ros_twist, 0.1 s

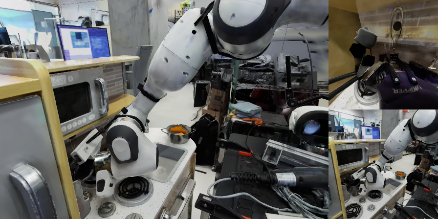R 819 181 95, 89 43 -18, 43 -90 -1, 29. Camera 290 438 476, 42 -84 -34, -89 -45 0

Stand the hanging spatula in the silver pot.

twist: {linear: {x: 0.000, y: -0.001, z: -0.004}, angular: {x: 0.00, y: 0.00, z: 0.00}}
gripper: {position: 0.000}
